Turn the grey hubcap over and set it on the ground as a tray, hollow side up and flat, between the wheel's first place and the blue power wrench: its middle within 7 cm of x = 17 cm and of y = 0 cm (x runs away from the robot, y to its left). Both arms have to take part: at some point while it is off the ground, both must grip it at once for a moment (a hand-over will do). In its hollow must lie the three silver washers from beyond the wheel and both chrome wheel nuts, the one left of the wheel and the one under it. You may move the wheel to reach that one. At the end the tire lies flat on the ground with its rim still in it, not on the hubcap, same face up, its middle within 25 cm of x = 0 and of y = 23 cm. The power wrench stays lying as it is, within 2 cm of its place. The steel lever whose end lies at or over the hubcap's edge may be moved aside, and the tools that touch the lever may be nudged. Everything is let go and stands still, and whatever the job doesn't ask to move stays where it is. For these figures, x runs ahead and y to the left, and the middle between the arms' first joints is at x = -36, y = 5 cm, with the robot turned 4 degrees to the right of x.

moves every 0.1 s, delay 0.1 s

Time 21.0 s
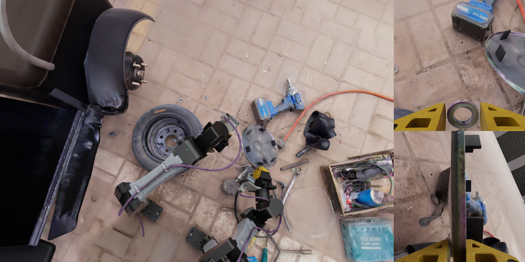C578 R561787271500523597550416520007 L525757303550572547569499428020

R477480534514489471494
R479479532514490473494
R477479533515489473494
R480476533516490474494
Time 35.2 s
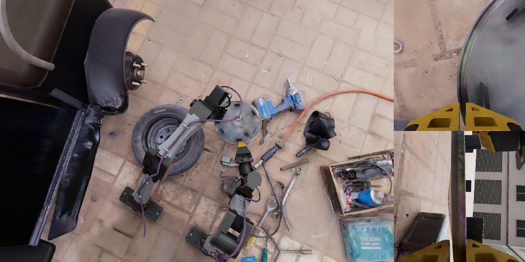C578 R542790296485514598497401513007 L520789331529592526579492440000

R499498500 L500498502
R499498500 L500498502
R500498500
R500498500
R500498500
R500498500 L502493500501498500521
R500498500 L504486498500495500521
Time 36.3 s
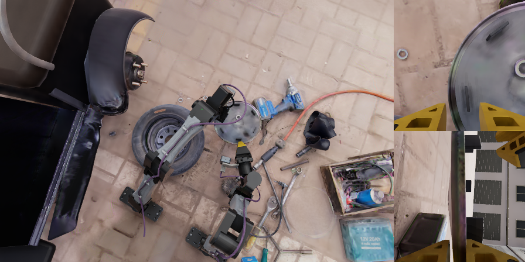C578 R542790296485514598497401513007 L523780330530589533583493444020

L498532499494493504500
L497534502495494504500
L498538501495496504500
L499537501495496503500
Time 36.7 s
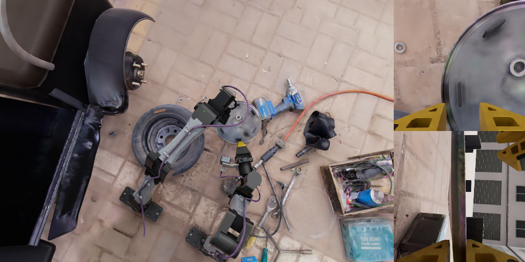C578 R542790296485514598497401513007 L524781329527590533585493448020

L501534502497497502500
L502529504498497501500
L503524504
L503518504
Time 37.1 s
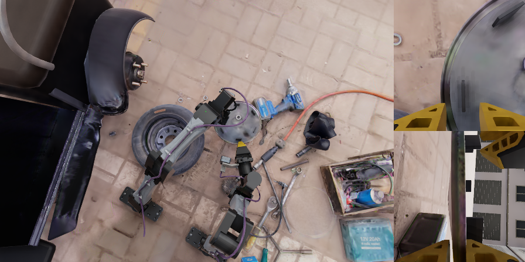C578 R542790296485513598497401513007 L523786328525592531586494450020

L502518503
L502518502
L502518502498498501479
L501516501498499501479
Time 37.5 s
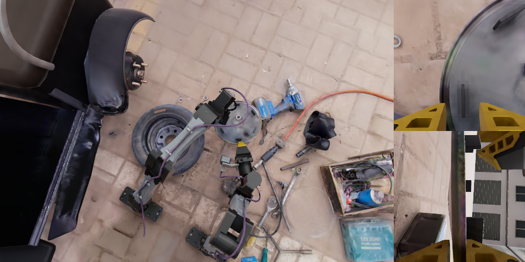C578 R542790296485513598497401513007 L523787329525591532586493450013

L501513501498499501493
L501513500
L500511500
L500510500
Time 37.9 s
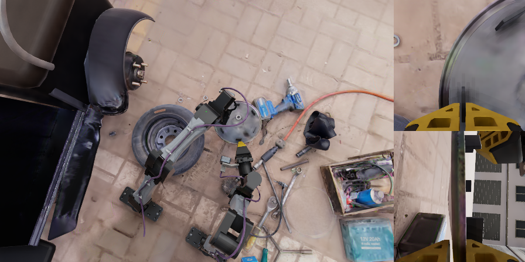C578 R542790296485513598497401513007 L524788329525591532587493451000

L500509500
L500506500
L499505499
L499505499
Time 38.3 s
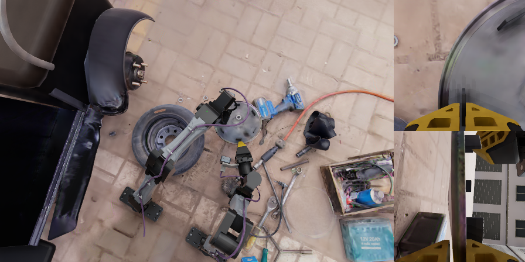C578 R542790296486514598496401513007 L524789329525592531587493451000

R501498500 L499503499
R501497500 L498502499
R500497500 L498502499
R500497500 L499501499
R500497500
R500497500 L499501499
R500497500
R500497500
R500497500
R500497500
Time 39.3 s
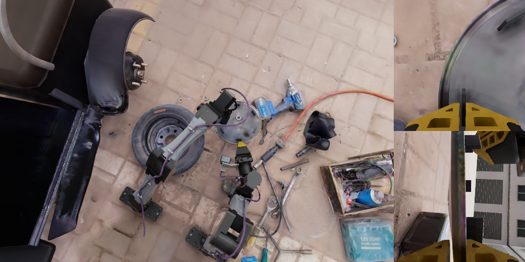C578 R542790296486514598497401514007 L524790329525592531587493451000

R500497500
R500497500 L499500499500500500515
R499497500 L499500500500500500515
R499497500 L500500499500500500511
